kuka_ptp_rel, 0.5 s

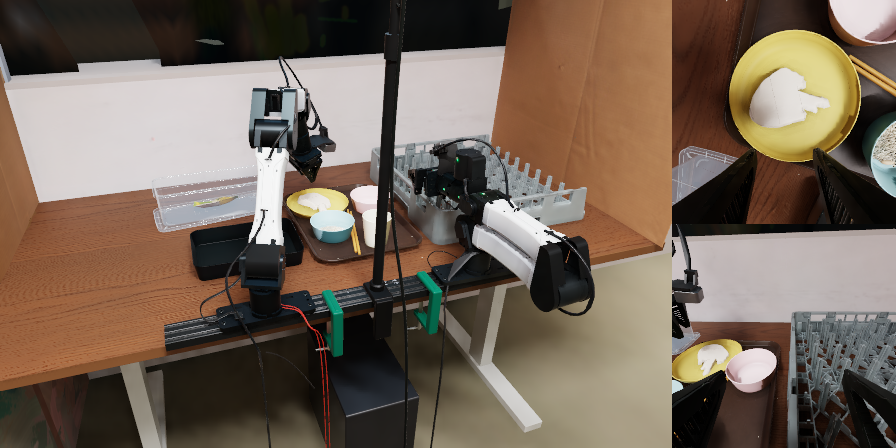R joints 6 0 1 -5 1 1, 243 -234 179, 100 7 -7, 7 -100 -1, 91. L joints -24 125 112 -62 7 47, 441 35 124, 20 -21 -96, -94 -32 -12, 44. Camera -823 367 688, 83 -27 -49, -31 -95 0

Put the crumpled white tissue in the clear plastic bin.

L: PTP_REL {A1 -3.03, A2 -0.64, A3 -4.12, A4 3.87, A5 -4.26, A6 -22.42}
L: GRIP(44.1)
